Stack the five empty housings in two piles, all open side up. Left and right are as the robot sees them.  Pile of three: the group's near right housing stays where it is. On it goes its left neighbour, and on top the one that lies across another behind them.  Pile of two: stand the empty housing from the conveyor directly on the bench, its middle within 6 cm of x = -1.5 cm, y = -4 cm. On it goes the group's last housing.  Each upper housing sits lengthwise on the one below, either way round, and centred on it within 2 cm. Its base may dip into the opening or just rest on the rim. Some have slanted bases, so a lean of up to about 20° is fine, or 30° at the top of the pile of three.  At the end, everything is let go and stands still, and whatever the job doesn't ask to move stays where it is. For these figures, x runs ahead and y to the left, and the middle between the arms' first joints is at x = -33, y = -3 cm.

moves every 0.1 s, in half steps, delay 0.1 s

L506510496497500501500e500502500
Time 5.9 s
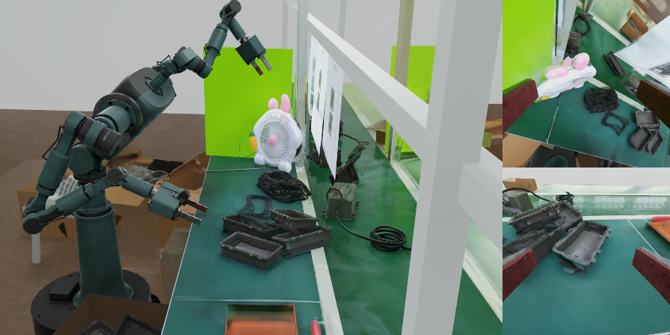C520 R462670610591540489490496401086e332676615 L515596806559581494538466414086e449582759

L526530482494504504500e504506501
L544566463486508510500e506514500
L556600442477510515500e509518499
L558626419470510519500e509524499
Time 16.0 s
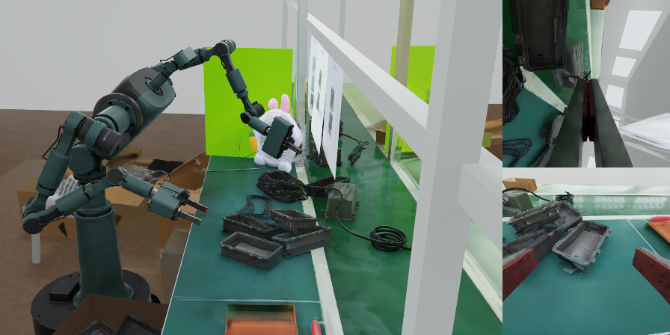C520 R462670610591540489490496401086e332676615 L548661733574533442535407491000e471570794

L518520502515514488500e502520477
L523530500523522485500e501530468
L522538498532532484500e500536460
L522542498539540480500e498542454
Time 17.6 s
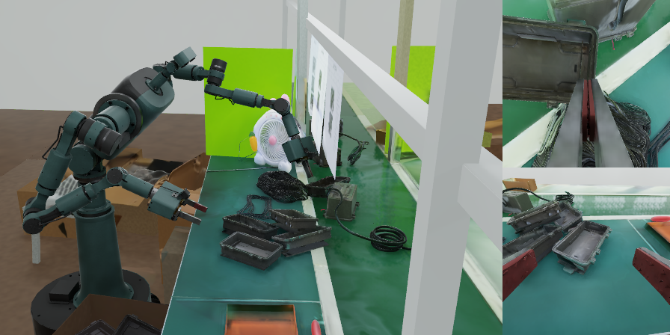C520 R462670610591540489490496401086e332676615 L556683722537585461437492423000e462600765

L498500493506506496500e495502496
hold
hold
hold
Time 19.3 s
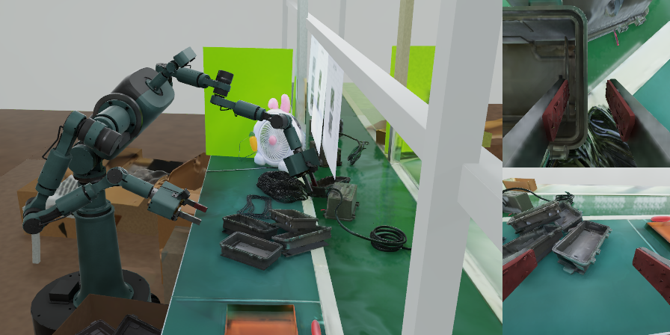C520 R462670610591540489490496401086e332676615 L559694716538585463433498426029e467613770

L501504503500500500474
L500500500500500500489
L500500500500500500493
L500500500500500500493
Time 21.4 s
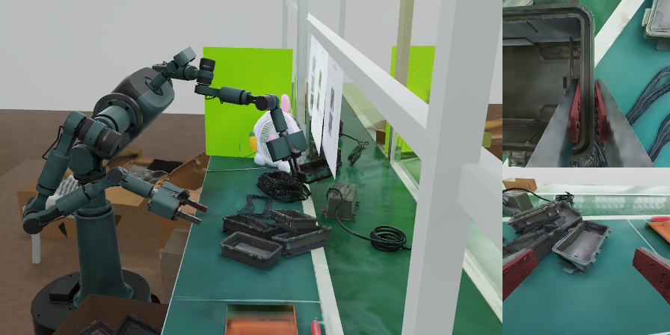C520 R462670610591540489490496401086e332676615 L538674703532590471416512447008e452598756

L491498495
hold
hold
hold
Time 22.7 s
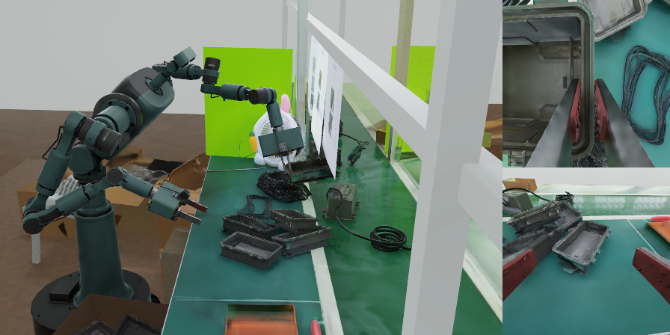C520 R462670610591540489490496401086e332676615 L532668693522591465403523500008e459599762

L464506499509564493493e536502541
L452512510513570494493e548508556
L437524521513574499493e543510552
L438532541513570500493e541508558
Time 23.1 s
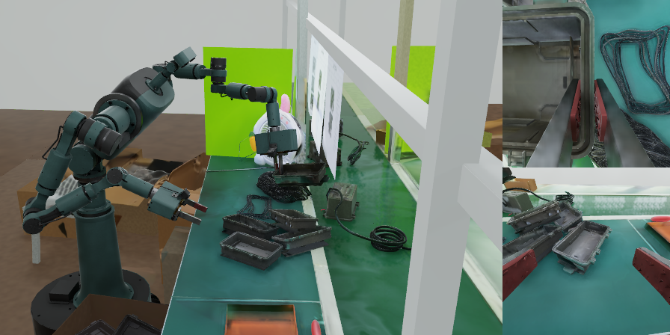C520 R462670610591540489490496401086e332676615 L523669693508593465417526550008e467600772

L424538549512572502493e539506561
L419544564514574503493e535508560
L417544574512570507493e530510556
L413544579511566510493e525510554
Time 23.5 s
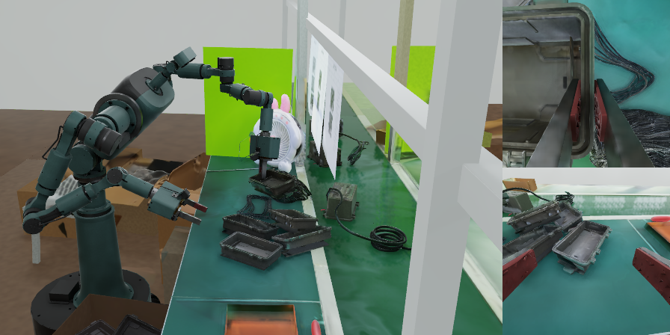C520 R462670610591540489490496401086e332676615 L506677704489596474457519588008e475601784

L417542587510562512493e522510551
L419538585510556514493e518508545
L426532584509550516493e515506540
L434524576507544515493e512506536
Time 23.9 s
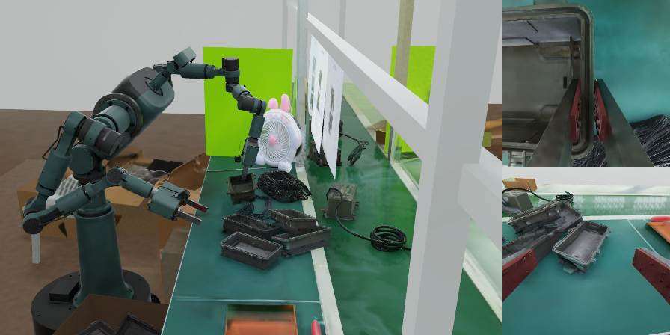C520 R462670610591540489490496401086e332676615 L489685722472596491500510600008e480603794

L447518562504534512493e510506531
L461514547503524510493e506504524
L477508528502512507493e503502514
L491504512e502500505
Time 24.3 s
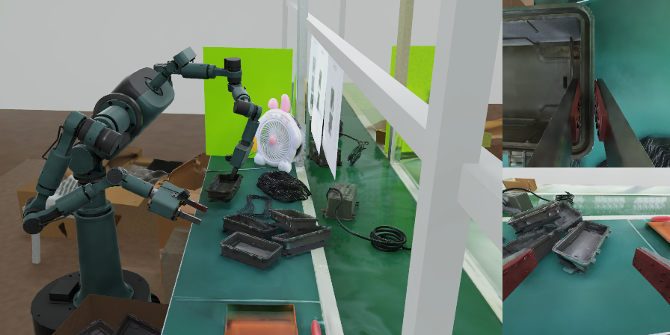C520 R462670610591540489490496401086e332676615 L479689734464593501521507598008e482604800

L496500505
hold
hold
hold
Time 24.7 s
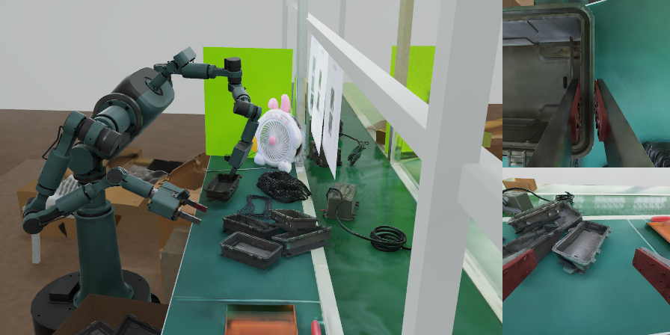C520 R462670610591540489490496401086e332676615 L478689735463593502522507597008e482604801

hold
L497514501
L497524501500502500493
L499518502
L499516502
L499522502
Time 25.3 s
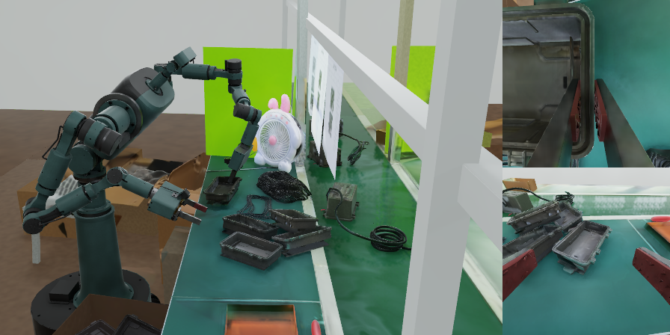C520 R462670610591540489490496401086e332676615 L478693736463593502523507597008e482606801

L500518500
L498512499
L498508499
L499506502
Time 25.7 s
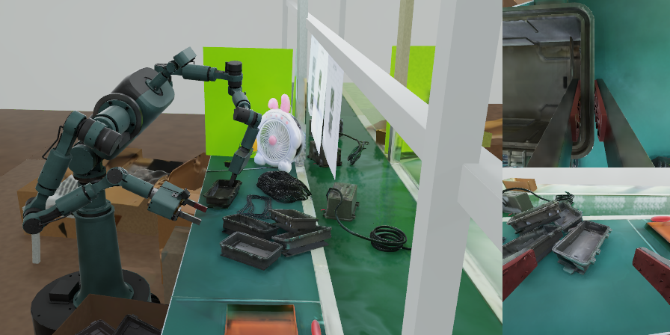C520 R462670610591540489490496401086e332676615 L478696736463593502523507597008e482608800

L499504502500502500531
L500500500500502500531
L503492499502500501519
L504486500
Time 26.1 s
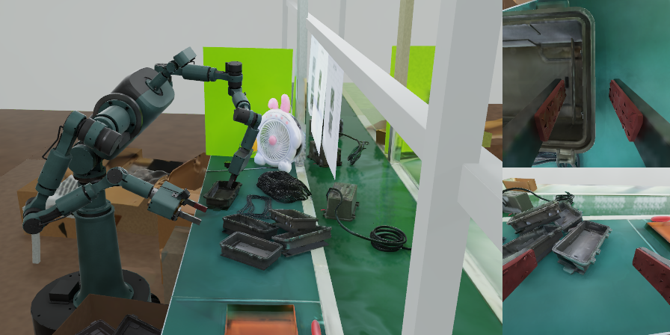C520 R462670610591540489490496401086e332676615 L478697735463593502523507597038e482608800

L516458504
L530430507
L537418509497490501500
L541414515496480505500
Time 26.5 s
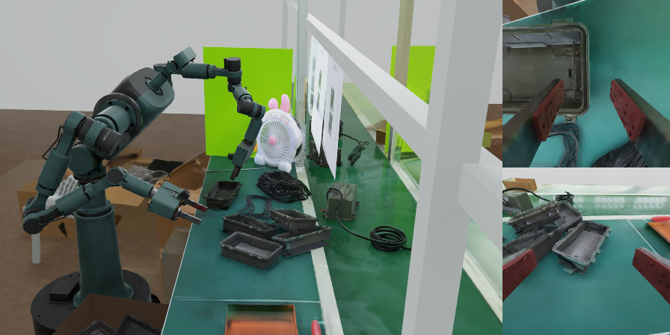C520 R462670610591540489490496401086e332676615 L482686736462593502522507597039e481603800

L542416520498478506500
L537420520498478506500
L539418523498480506500
L540416523498480506500
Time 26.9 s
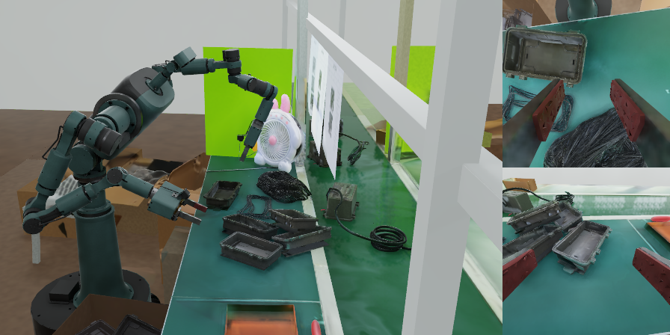C520 R462670610591540489490496401086e332676615 L491668740458591494506510599039e481595806

L540416523497478508500
L543416527497478508500
L524452515499488502500
L505488504
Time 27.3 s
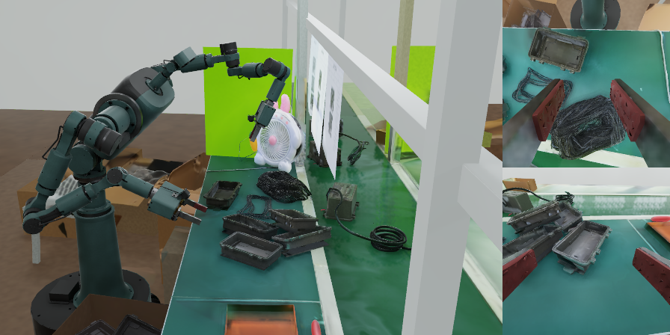C520 R462670610591540489490496401086e332675615 L500651745456589485490511599039e480589808

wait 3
Re499500497
R500502496e498496489
R501504492497498501500e496492477
R502504488494498500500e494488464
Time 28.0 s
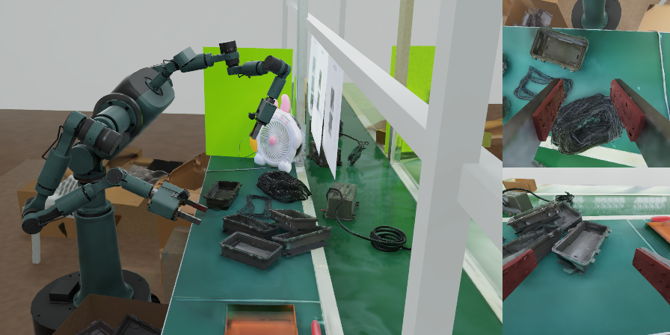C520 R462670609591540489490496401086e331675613 L500650746456589485489511599039e480588808

R502506484494498500500e491480454
R501508479493496502500e491474443
R504506478491496501500e493468433
R505506476491494501500e495460426
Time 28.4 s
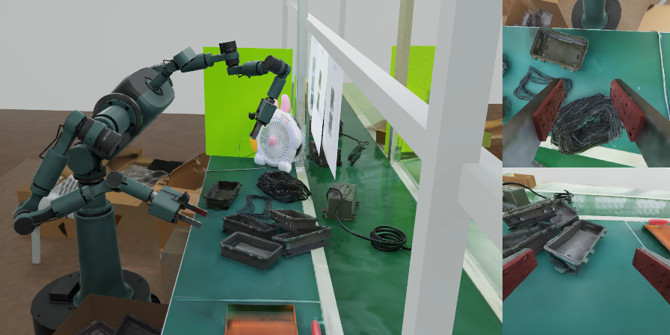C520 R463672606591540489492491401086e330670603 L500650746456589485489511599039e480588808

R506506472489492500500e495452421
R508506473489492500500e501444417
R510504474489488502500e508434409
R512502474489486502500e513424407
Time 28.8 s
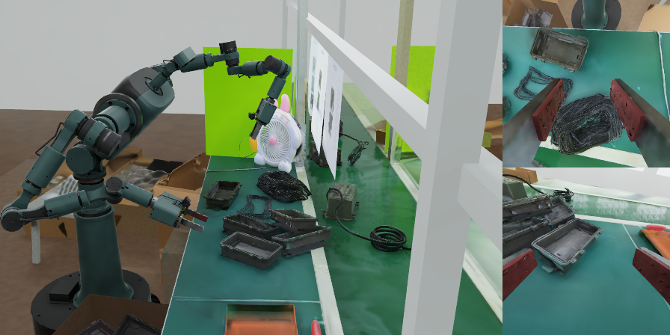C520 R464673600591540492498484401086e330659585 L500650746456589485489511599039e480588808

R513500475490486503500e521416408
R517498478490482505500e531408411
R519498484490480505500e539400416
R519498488491480507500e550394422
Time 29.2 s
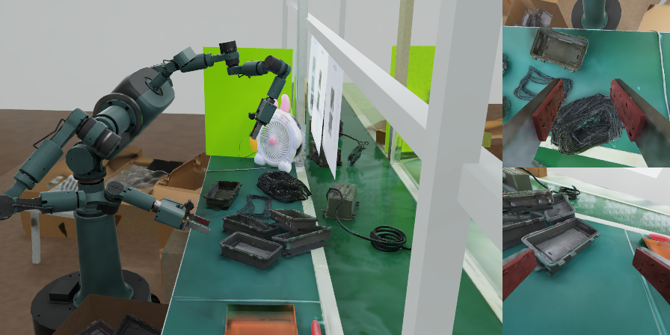C520 R468673595591542500510478403086e335641566 L500650746456589485489511599039e480588808

R524496492490478509500e563388427
R527494497492478510500e572384437
R528494506493476514500e581382449
R529494513492474516500e591382461
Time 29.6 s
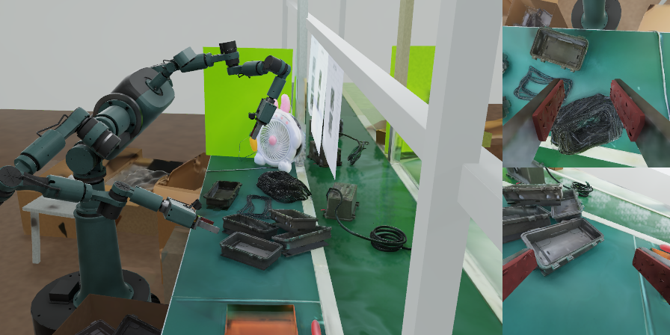C520 R473672594587548512527474407086e349617552 L500650746456589485489511599039e480588808

R529494519494476517500e599382475
R528498527493476519500e607386488
R530498534492476521500e612392503
R527502542494476523500e615400517
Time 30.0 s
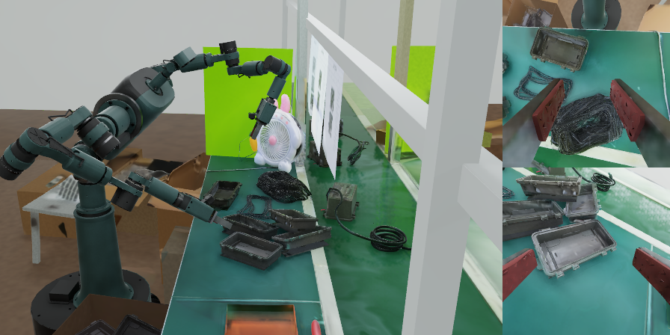C520 R480671599576560524546476414086e370592548 L500650746456589485489511599039e480588808

R527502548494478523500e617404530
R522506557491478524500e617414541
R518510560490480526500e615424553
R514510565491482524500e608436561
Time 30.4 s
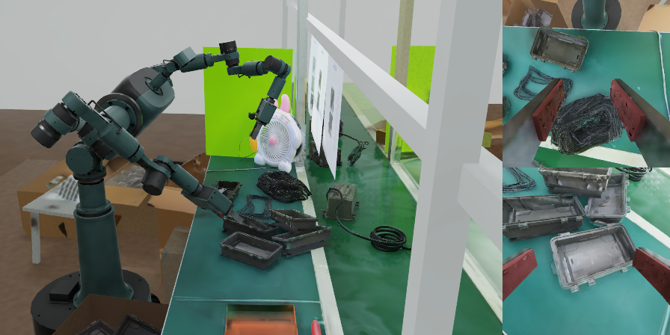C520 R485672609559574531562483423086e394573555 L500650746456589485489511599039e480588808

R510514570489482524500e604444570
R506516570490486526500e599452577
R500518570491488524500e591462578
R495520573488488521500e581472581
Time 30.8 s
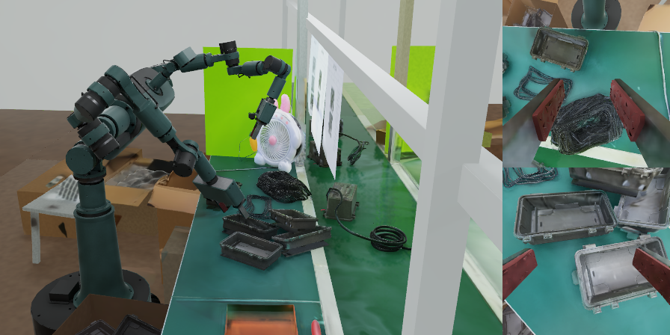C520 R487675624540586532573491432086e416561570 L500650746456589485489511599039e480588808

R491520571488490521500e573480580
R489518571489488519500e565484579
R485520563489490517500e554488578
R482518560490492516500e548492573
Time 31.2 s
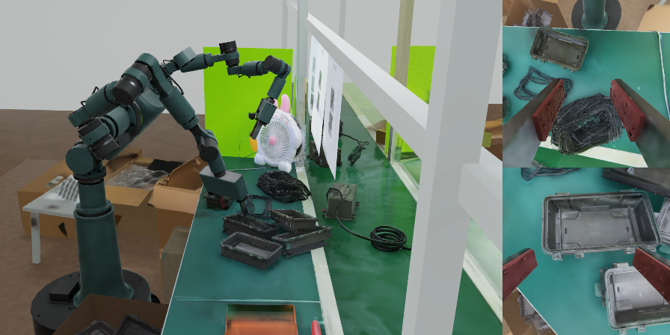C520 R485679639525593527579497438086e431556586 L500650746456589485489511599039e480588808

R482516553491494514500e540496566
R483516547491494512500e532498559
R484514539493494508500e524500549
R487510529495496507500e518500539
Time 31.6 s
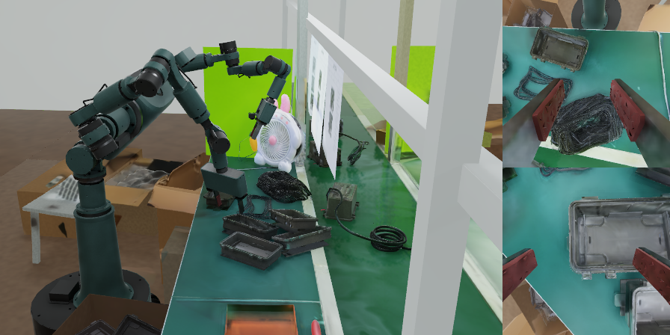C520 R481682650514597521581501441086e439555600 L500650746456589485489511599039e480588808

R491508520496498505500e512502526
R493504512e507502515
R498502506e502500505
R500500500
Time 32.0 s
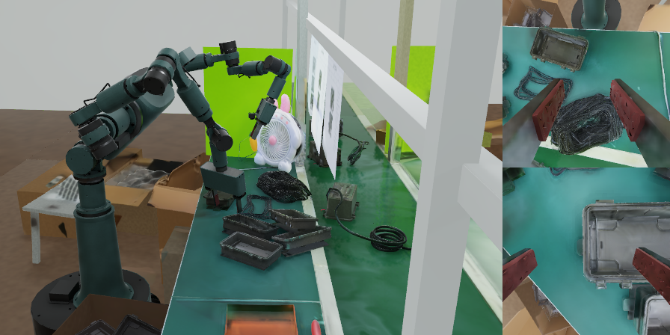C520 R479683654511597519582502443086e441556605 L500650746456589485489511599039e480588808

hold
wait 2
R499512502499500502460
R501524503499498502460
R502522501500498500467
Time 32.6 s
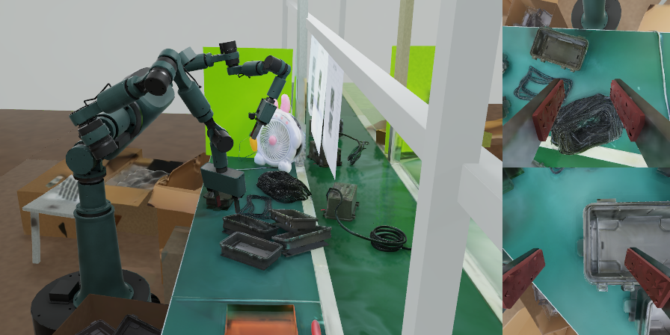C520 R479685654510598519582502443062e442557605 L500650746456589485489511599039e480588808

R502520501500498500485
R501524503500498500493
R499520502
R501522503
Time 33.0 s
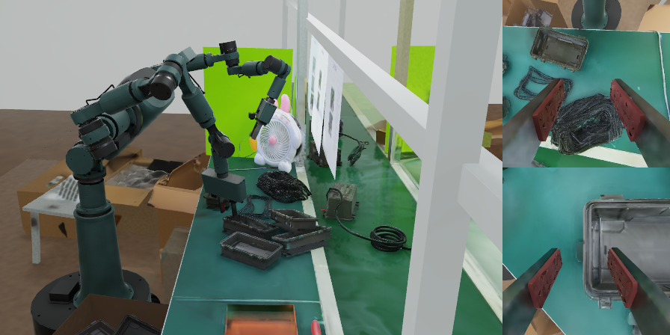C520 R480690655510598520583503444040e446560606 L500650746456589485489511599039e480588808

R503526503
R501518503
R501514503500500500485
R501518503500500500485
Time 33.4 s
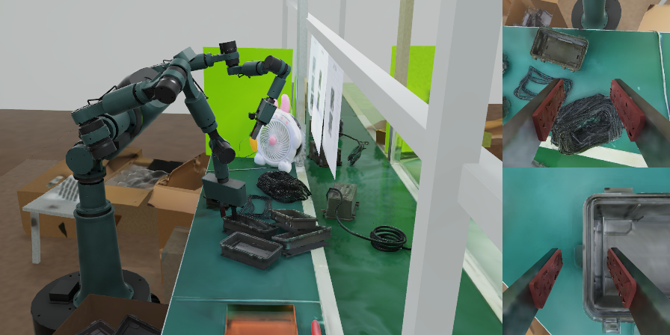C520 R480694655510598520583503444035e448563607 L500650746456589485489511599039e480588808

R501512503500500500470
R500502500500500500474
R500500500500500500489
R500500500500500500492
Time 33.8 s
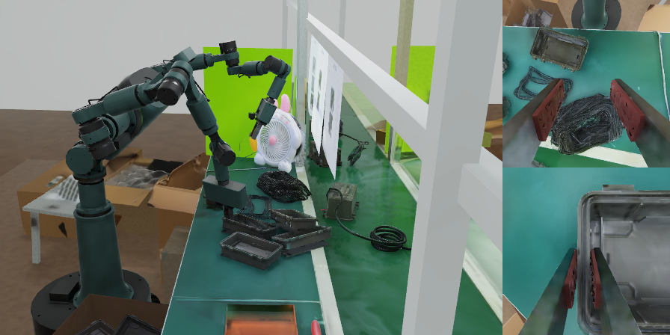C520 R480696656510597520583502444009e449564608 L500650746456589485489511599039e480588808

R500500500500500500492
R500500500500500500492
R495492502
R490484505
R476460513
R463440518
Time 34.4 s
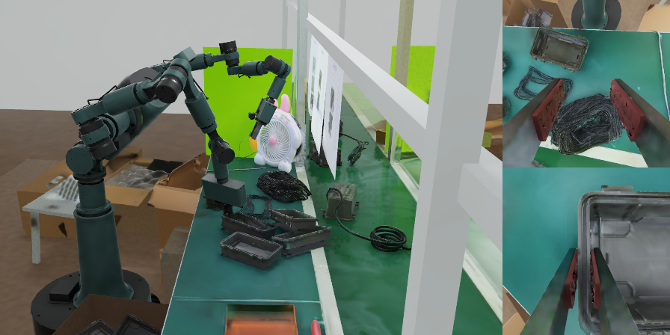C520 R479693656511598519583502444009e447561608 L500650746456589485489511599039e480588808

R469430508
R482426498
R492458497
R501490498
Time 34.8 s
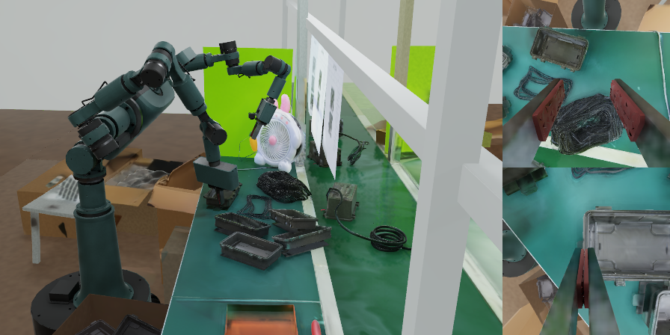C520 R473679658511598519583502444000e438552608 L500650746456589485489511599038e480588808

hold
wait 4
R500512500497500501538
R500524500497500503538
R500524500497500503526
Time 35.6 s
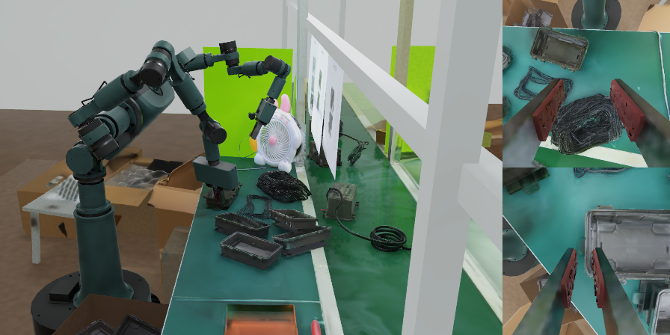C520 R473680658510598519583502444022e439551609 L500650746456589485489511599038e480588808

R500524500497500501507
R499526502497502503500
R500524500495502502500
R500524500
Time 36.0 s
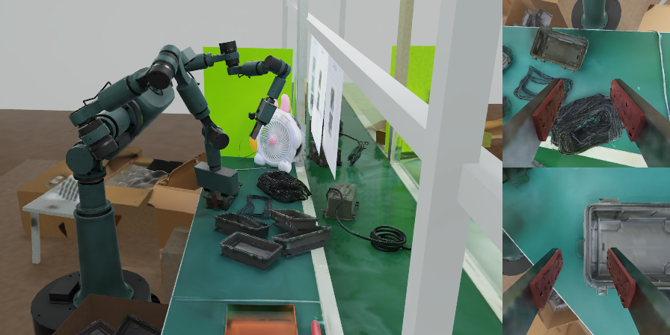C520 R473686658508598516583502444038e442554612 L500650746456589485489511599038e480588808

R500526500497500503500
R498524499
R499524502
R501526503
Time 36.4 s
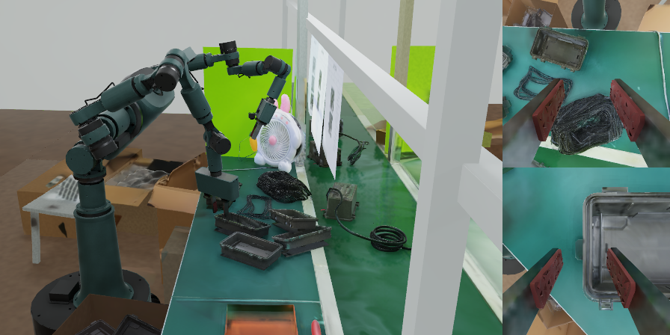C520 R473691658507599514582502444038e446557615 L500650746456589485489511599038e480588808

R501518503
R501516503497500501486
R501518503498500499486
R499510502500500500470
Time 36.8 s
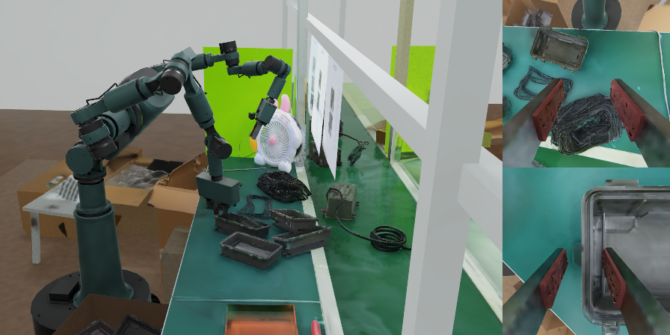C520 R473695658507599513582502443028e448560617 L500650746456589485489511599038e480588808

R500502500500500500474
R500500500500500500489
R500500500500500500492
R500500500500500500492
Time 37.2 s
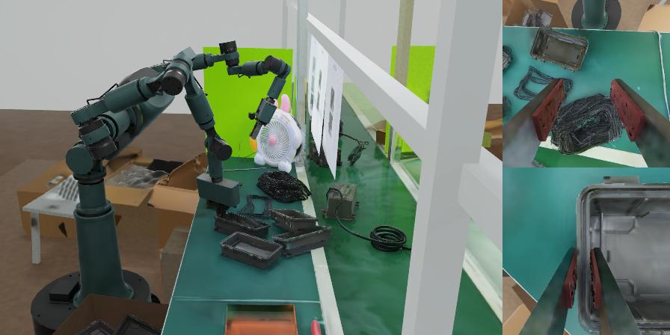C520 R473696658507599513582502443009e449560618 L500650746456589485489511599038e480588808

R500500500500500500492
R500490500
R500480500
R503456499
R504434500
R512428496
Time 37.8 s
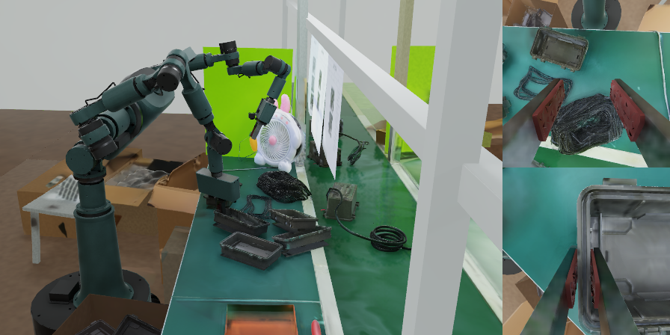C520 R474689658507599513582502443009e445557616 L500650746456589485489511599038e480588808

R518430492
R510460495
R503490499
hold
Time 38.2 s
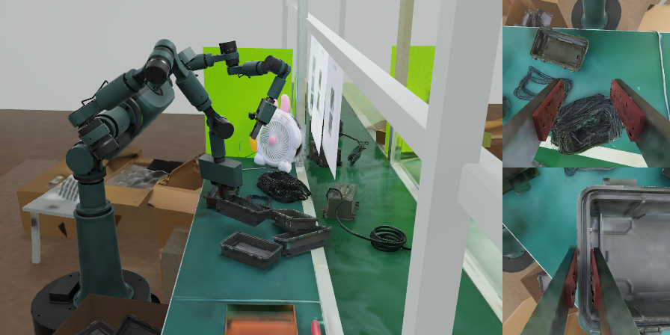C520 R476678657507599513582502443009e439551612 L500650746456589485489511599038e480588808

hold
R509498482e497502484
R527496438500496496493e490508445
R540496385498496493493e477514406
R537500347498498493493e463522386
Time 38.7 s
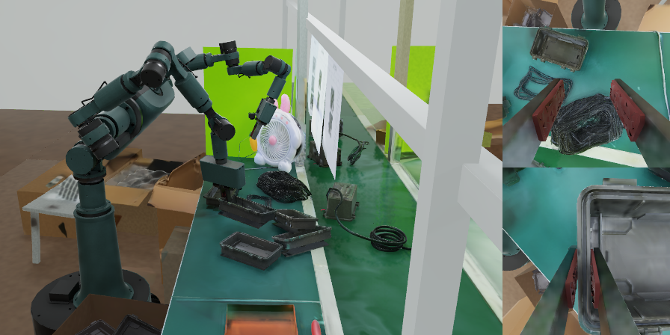C520 R479678648509599513584500445009e437552605 L500650746456589485489511599038e480588808

R521508339498498495493e455526385
R505512359499498497493e455528402
R497510409e467520439
R498506465e487508476
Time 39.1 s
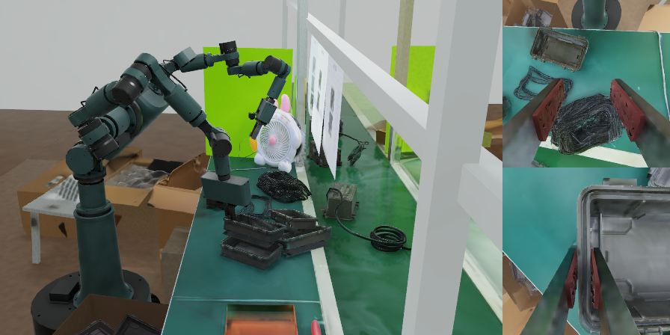C520 R483679617511599511585496447009e429557584 L500650746456589485489511599038e480588808

R500502494
hold
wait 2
R502508501498500499493
R502514501
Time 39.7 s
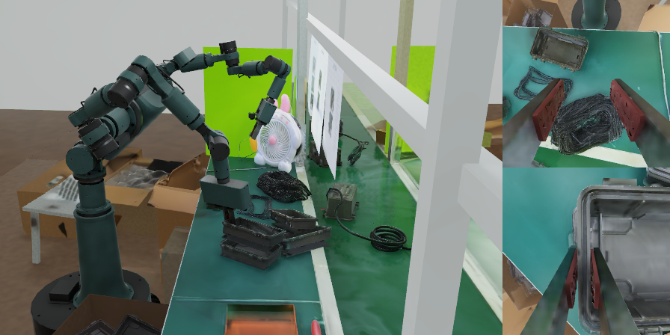C520 R483680614511599511585496447009e428558581 L500650746456589485489511599038e480588808

R500514500
R500512500
R500510500
R500506500
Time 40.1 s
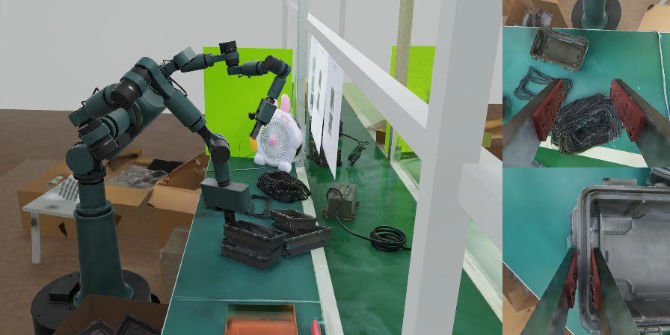C520 R483683615512599511585496447009e430559582 L500650746456589485489511599038e480588808

R500502500500500500530
R500500500500500500530
R500492500500500500519
R499486497
